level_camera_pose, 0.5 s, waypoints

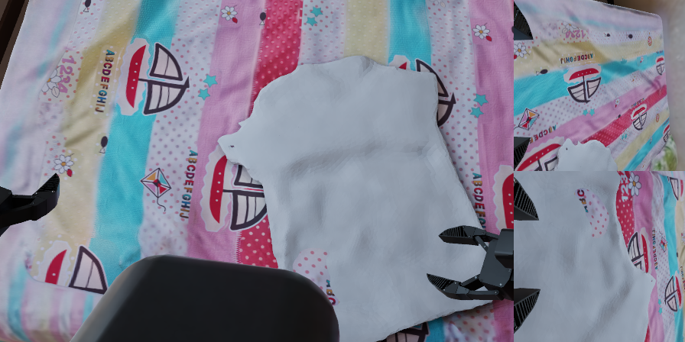R 313 973 264, -69 65 33, 39 -5 92, 71. L -342 792 360, 29 56 77, 93 2 -36, 94. Camera 1083, 0 91 40, 100 0 0
R578743316431565533539495592071 L415698340529556577593502464094

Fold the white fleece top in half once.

R577748306440579514510489599062
